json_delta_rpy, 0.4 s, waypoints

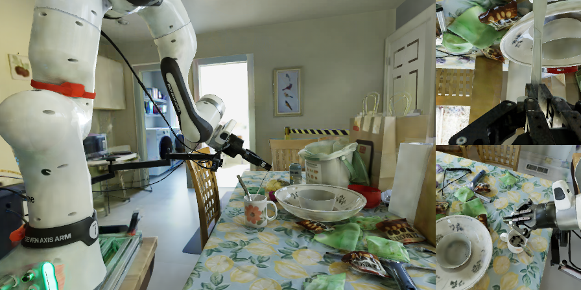R 508 325 215, 82 -11 -55, 13 99 -1, 11. Camera 290 -489 380, 6 99 -10, 100 -6 -4

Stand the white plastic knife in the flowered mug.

{"arm": {"position": {"x": 3.3, "y": 2.0, "z": -53.5}, "rotation": {"roll": 0.9, "pitch": -1.9, "yaw": 0.0}, "grip": 0.00}}
